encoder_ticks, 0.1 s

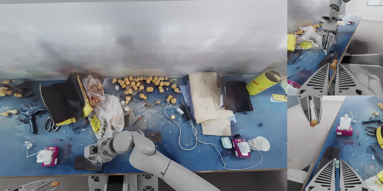R joints -24 -40 -78 -97 33 -26 50, 192 110 54, -11 70 -71, 99 17 1, 13. L joints 145 58 -46 -122 -38 11 -59, 78 236 121, 33 -75 -57, -91 -40 0, 21. Base. Camera 174 -167 786, 43 -2 -90, -4 -100 0
1772,1593,1156,943,2425,1752,2617,13,3702,2712,1525,658,1621,2175,1372,21,0,0,2048

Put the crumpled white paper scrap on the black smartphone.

1755,1529,1158,855,2434,1738,2594,9,3702,2712,1525,658,1621,2175,1372,20,0,0,2048
